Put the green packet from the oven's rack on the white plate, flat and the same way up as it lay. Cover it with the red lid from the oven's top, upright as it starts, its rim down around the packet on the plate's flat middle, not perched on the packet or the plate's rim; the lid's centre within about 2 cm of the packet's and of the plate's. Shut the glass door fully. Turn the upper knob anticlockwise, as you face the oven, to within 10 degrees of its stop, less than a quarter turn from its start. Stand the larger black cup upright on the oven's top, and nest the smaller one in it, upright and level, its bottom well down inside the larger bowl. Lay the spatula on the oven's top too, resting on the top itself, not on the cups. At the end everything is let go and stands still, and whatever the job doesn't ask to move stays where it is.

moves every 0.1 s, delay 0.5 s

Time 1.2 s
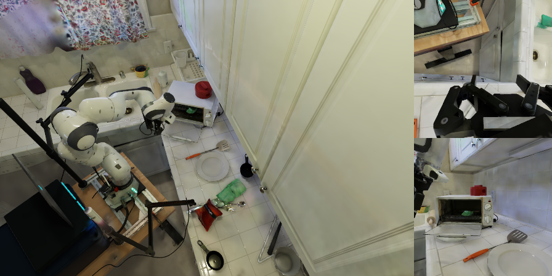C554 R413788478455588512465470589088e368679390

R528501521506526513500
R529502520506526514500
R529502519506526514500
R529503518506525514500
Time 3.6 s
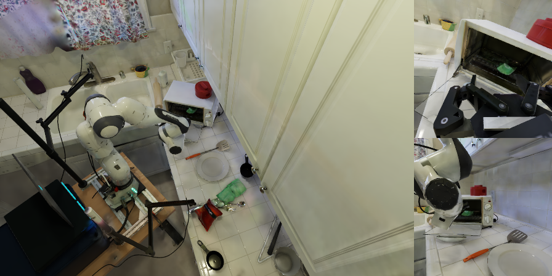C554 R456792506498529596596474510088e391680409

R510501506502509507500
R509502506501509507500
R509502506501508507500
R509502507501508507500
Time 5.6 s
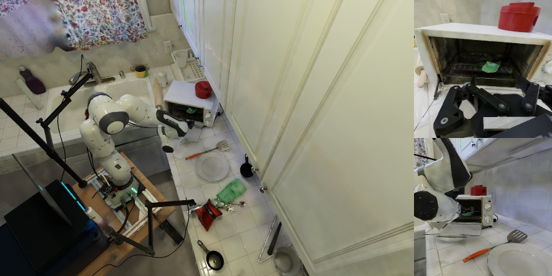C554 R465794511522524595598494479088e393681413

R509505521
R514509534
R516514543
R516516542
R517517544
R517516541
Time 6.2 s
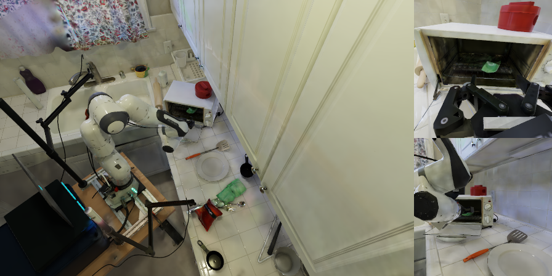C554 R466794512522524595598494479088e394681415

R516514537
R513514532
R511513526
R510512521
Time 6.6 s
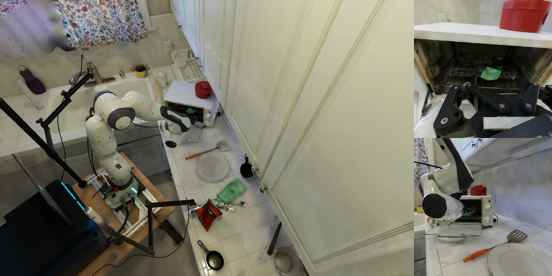C554 R469796523522524595598494479088e398684422

R509511516
R508508512
R507507509
R506507508
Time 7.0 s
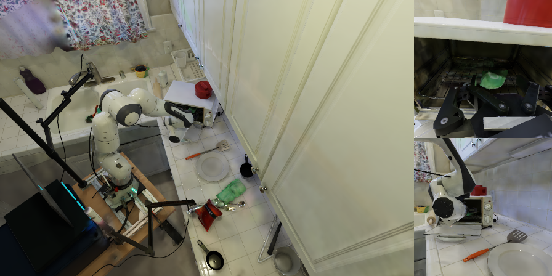C554 R472799534521524595598494480088e402688429

R506507507
R505507507
R505507506
R504506503
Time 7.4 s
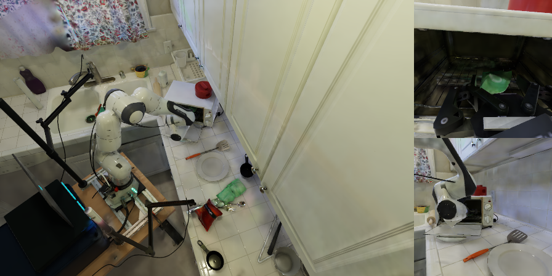C554 R473802539521524595598495480088e405691434

R503506501
R503506499
R502506499
R502506499499500498460
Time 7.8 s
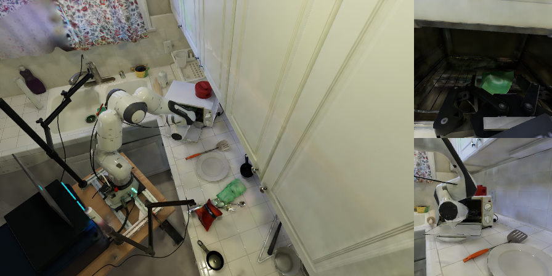C554 R474804541521524595598495479088e406693436

R502506498499500498460
R502506498499500498460
R502505497498500498460
R502505496498500498460
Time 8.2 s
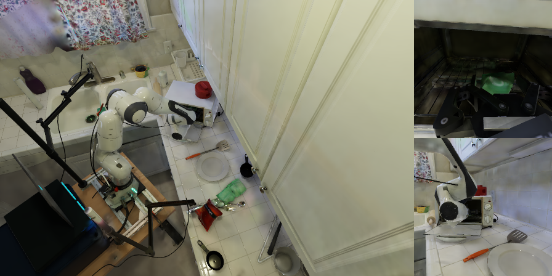C554 R474804542521524595598495479088e406693436

R502506496498500498460
R502506496498500498460
R502506496498500498460
R502506496498500498460
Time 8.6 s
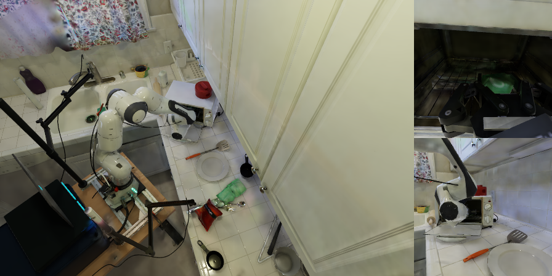C554 R474803543521523595598495479062e406693436

R502506496
R502506496
R501506496
R501506496
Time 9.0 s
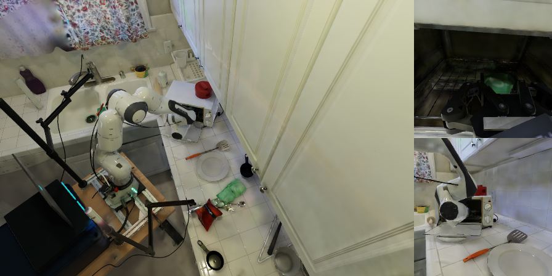C554 R474803543521523595598495479056e406693436

R501506496
R501506496
R502506496
R502506496
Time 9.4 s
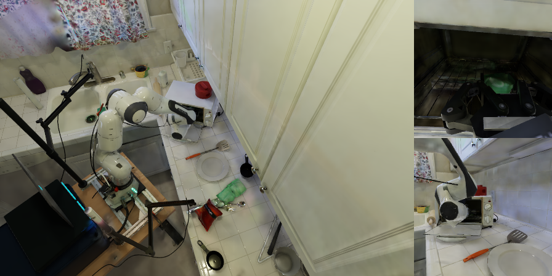C554 R474803543521523595598494480056e406693436

R501506496
R501506496
R501506496
R501506496
R501506496
R501506496
R501506496
R501506496
R502506496
R501493492
R500480489
R497477475
R492474462
R488473456
R484474448
R481474445503499501490
R479474446504498501490
R477473446505498501490
R477473446506498501490
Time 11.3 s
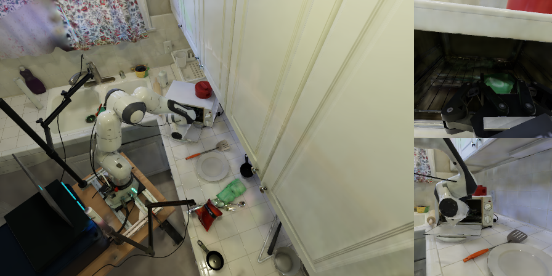C554 R475802538523526594597492479056e404691433

R477473447506498501490
R481475447505501501490
R486477447504503502490
R489478447504505502490
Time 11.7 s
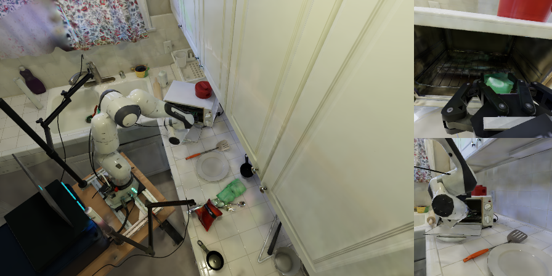C554 R474801524524529593597491478056e401686426

R489479460504503502490
R494482461503505502490
R500485460501507502490
R505488455500509503490
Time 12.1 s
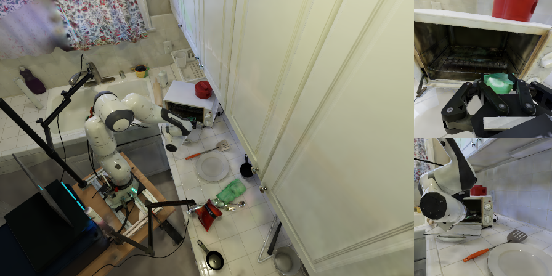C554 R472799510525530592597491477056e397683417

R503488463501507502490
R505488462501507503490
R506490461501508503490
R510491457500509503490
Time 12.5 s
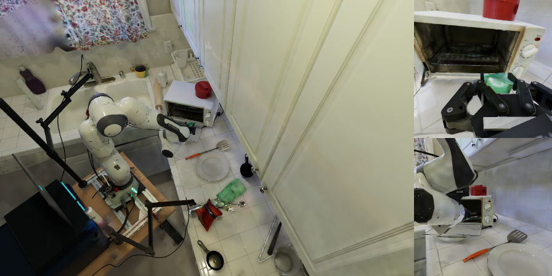C554 R473798498531531590595492470056e393681410

R506490465501507503490
R506490465502507503490
R507490463502508504490
R510492458501509504490
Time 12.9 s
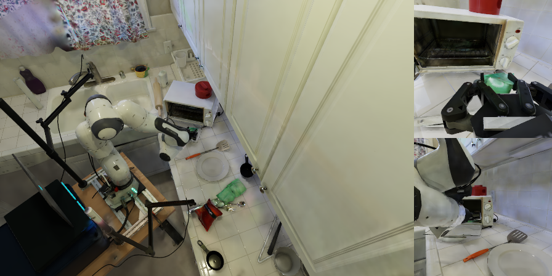C554 R478799486538535586592492462056e391680406

R506490466502508503490
R507490466502508503490
R507491465502508503490
R510492460501510504490
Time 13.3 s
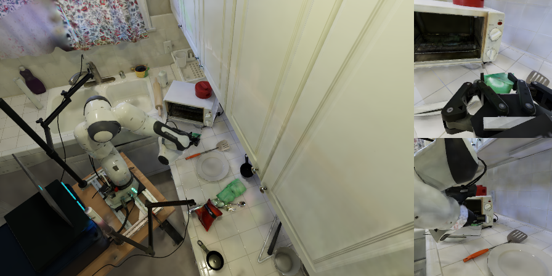C554 R483800475545538580588492454056e390679404

R507491467502508503490
R509491467502508503490
R511491465502508503490
R514492460501510504490
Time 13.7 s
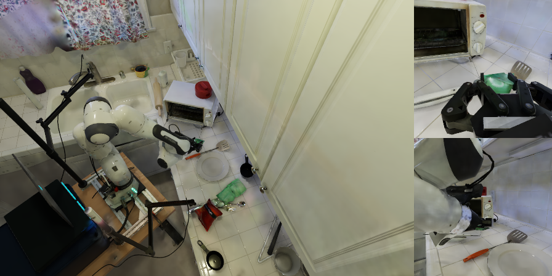C554 R489801464552542574584492446056e389679402

R512490468502508503490
R513490468502508503490
R514492466502509503490
R516493462502510503490
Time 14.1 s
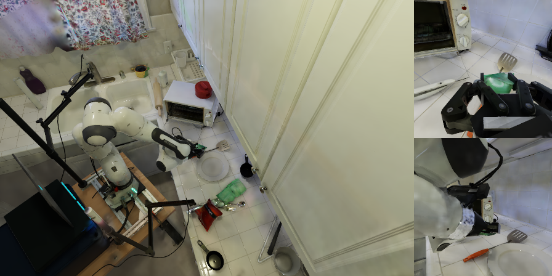C554 R493802453558545568578493438056e389679400

R514493469502508503490
R513494472502507503490
R511496477502506503490
R510497479502506503490
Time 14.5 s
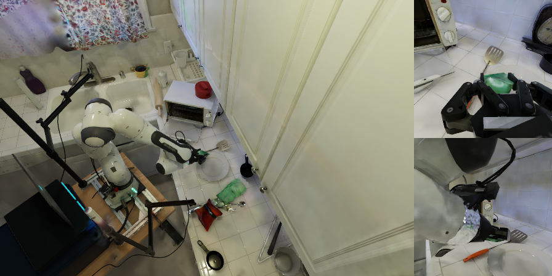C554 R497803442563549561572493431056e389679399

R509497482502505502490
R508497485503504502490
R506496490503503501490
R505496491503503501490
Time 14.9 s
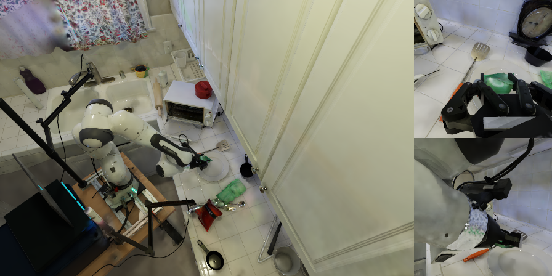C554 R502803432567551554566494425056e389679398

R505496492503502501490
R505495492503503502490
R505495491503503502490
R505495491503503501490
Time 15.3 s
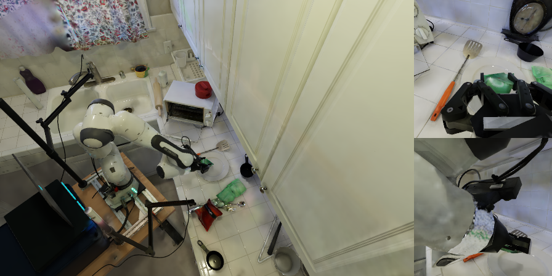C554 R504803426569553550562494422056e390679398

R504495494503502501490
R503495496503501501490
R502495498503500501490
R501495500503500500490
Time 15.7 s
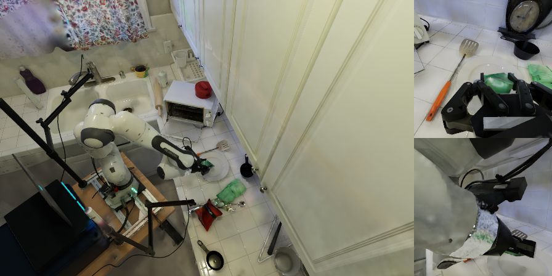C554 R505804424569554548560494420056e391679398

R501495500503500500490
R500495500504500500490
R500495500503500500490
R500495501503500500490
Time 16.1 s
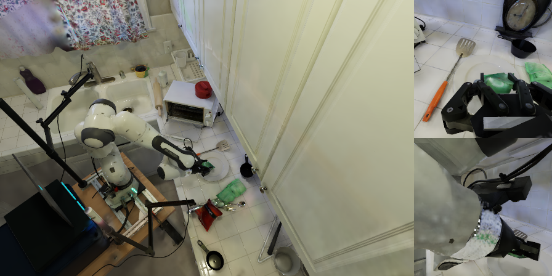C554 R506804422570554547559494419056e391679398

R500495502
R500495503
R499496502
R499496502
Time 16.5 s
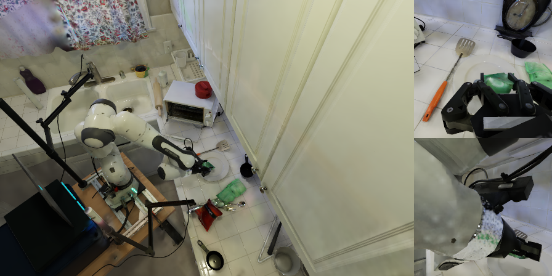C554 R507804421569555547559495419056e391679398

R498498501
R498499501
R497500500
R497501500
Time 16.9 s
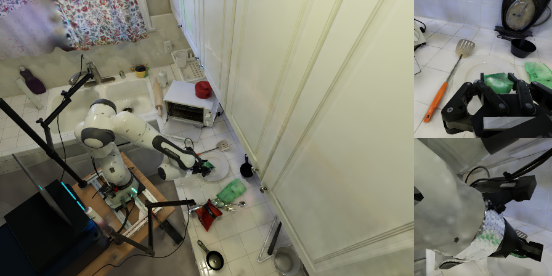C554 R507803421569554548558497419056e391679398

R497501500
R497501500
hold
hold
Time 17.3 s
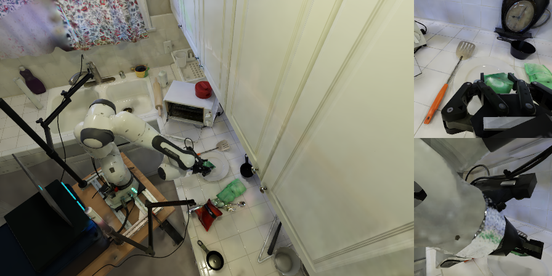C554 R507802422570553548559497419056e391679398

hold
hold
hold
hold
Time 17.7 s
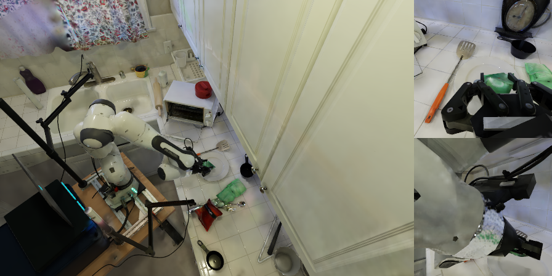C554 R507802422569553548559497419056e390679398

R507506505
R513512510
R520521514
R525527516
R527530517
R524532515496500500490
R520531512496500500490
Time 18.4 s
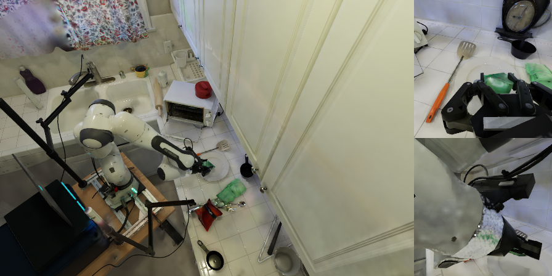C554 R507802422569553549559497419056e391679398

R517528508496500500490
R515524506497500500490
R513520505
R512518505
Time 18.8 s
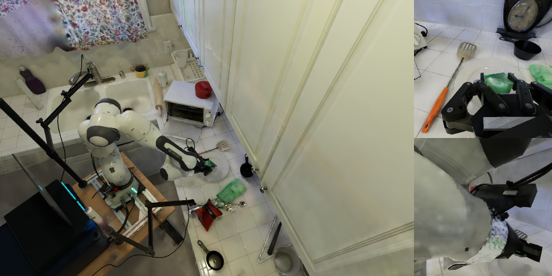C554 R510806425570551550559499419056e396681401

R510517504497501500490
R509518504497501500490
R509516504497501500490
R509514504
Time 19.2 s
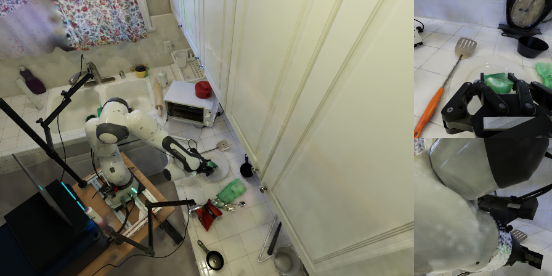C554 R512812427569552550559499419056e403683405

R509511504
R509509504
R508508505
R508508505497500499532
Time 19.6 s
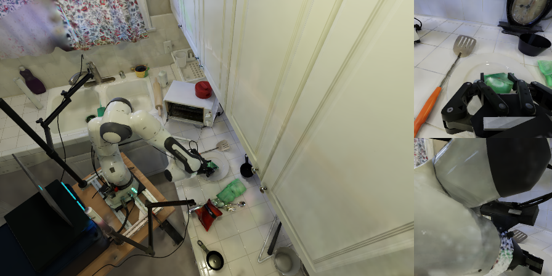C554 R513815427569552550559499419056e405684407

R506508504498500499532
R504507503498500500532
R503505501499500500524
R501502500499500500515
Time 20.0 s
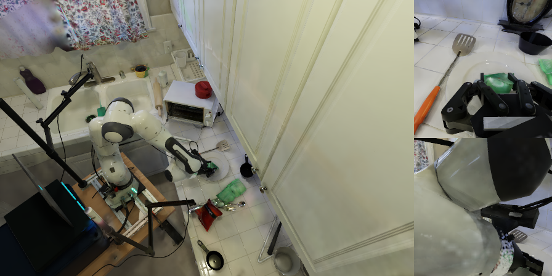C554 R513816427569553549559499419056e407685407

R500499499500500500506
R499498499
R499498499
R498498499
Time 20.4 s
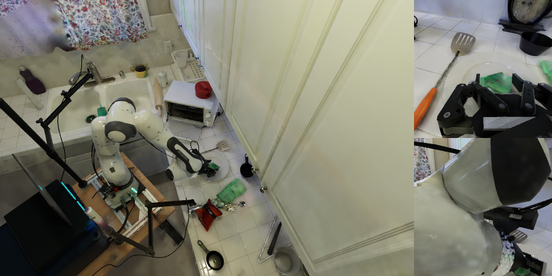C554 R515818428570553549559497419077e409686409

R498498499
R498498499
R498498499
R498498499
R498498499
R498498499
R498498499
R498498499
R498498499
R498499499
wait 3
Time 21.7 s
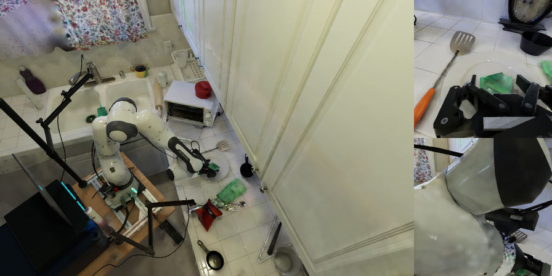C554 R515818429570553548559496419088e410686410

hold
hold
R493491495
R486481490
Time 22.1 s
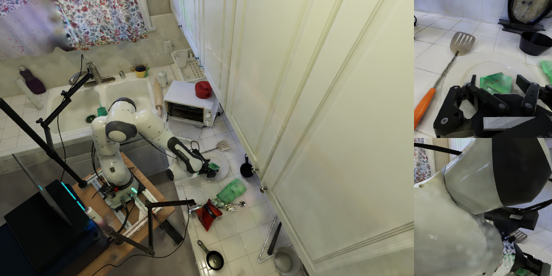C554 R515818428570553548559497419088e409686409

R474468487500498500500
R465458485500497500500
R458463499501492499500
R454471512502487499500
R457482519502486499500
R459492525503484500460
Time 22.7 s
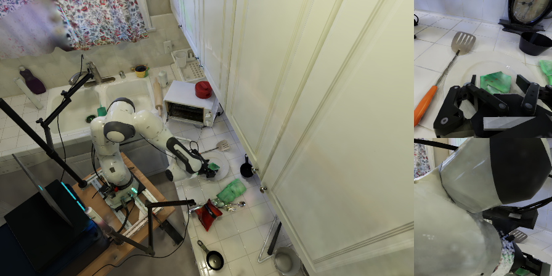C554 R513816427569553549560496420088e406685407

R461497529503483500460
R466500529504484500460
R466501530504483501460
R465501531504482501460
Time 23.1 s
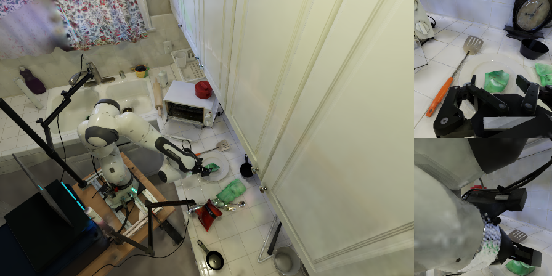C554 R503807426565553555567495426088e394680399

R468500529503484501460
R467500529503483501460
R465500531503483501462
R467500531503483502472
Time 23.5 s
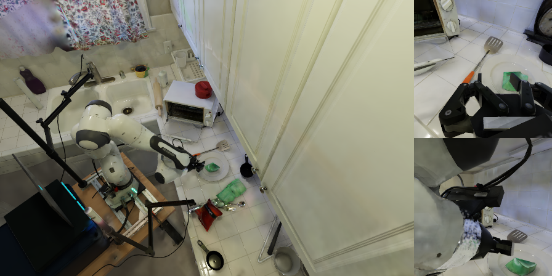C554 R491806434554552566579496439061e387679396

R466501532503483502481
R464501533503482502490
R467501531503483502500
R465501531502483503500
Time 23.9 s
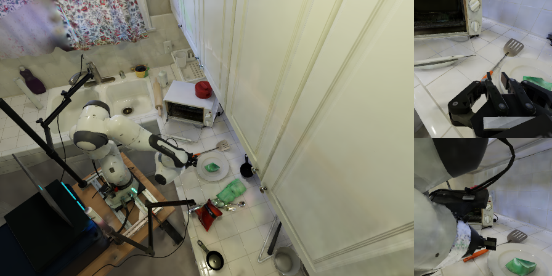C554 R481807442541550576589497454024e385679395

R464502532502482503500
R466502530502483503500
R464502530502483503500
R463503529501482502500
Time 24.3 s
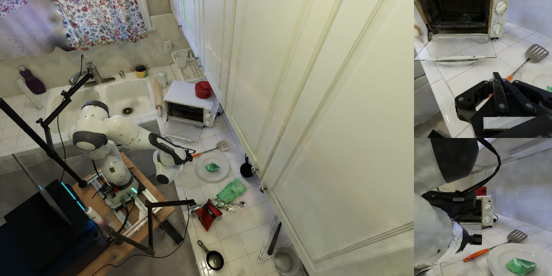C554 R470808450526549583596499471000e384679395

R463504528501483502500
R462505528500483502500
R460507528500483501500
R458508527500483501500
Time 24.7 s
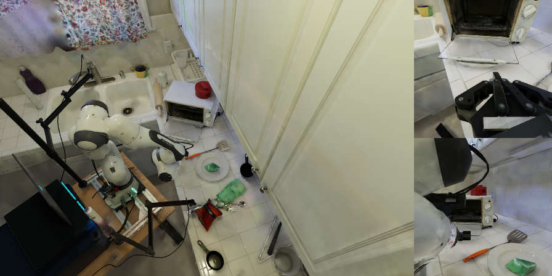C554 R458808458510547588599500488000e385679395

R470507521500488500500
R470510519500490499500
R468513520500491498500
R465515521500491497500
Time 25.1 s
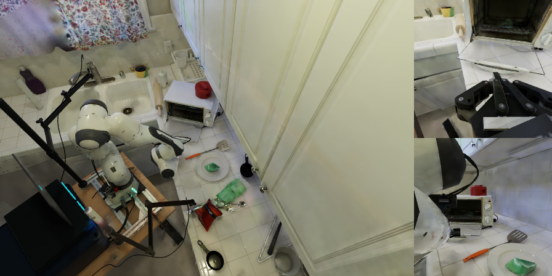C554 R447809465494546588600502505000e385678396

R472522525500493497500
R482528525500496498500
R492529521
R497526521
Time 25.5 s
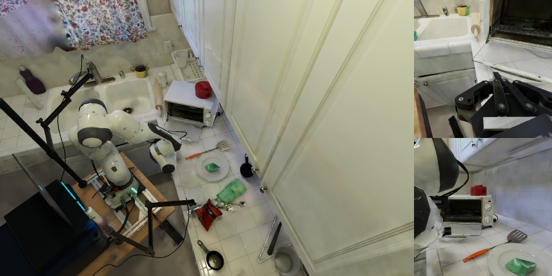C554 R436810471483547587598503518000e385678398

R500520522
R503515524
R504511523
R505510518
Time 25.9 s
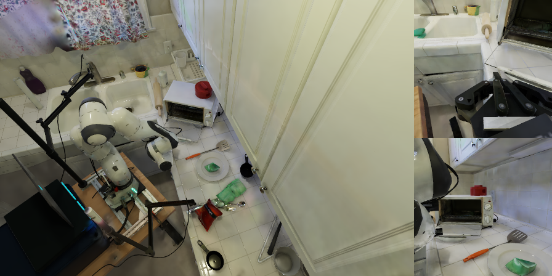C554 R426813477478546586597501525000e386679401

R505510516
R506509515
R505509516
R505509516
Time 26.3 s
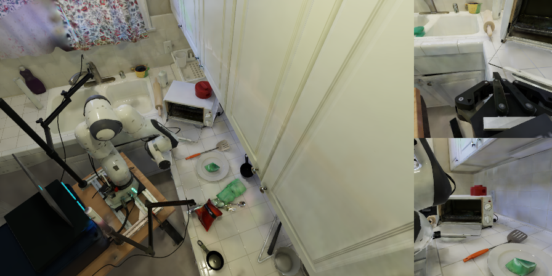C554 R424817481477546586597501525000e390679406

R504510516498500498500
R505509515
R506508514
R506507514
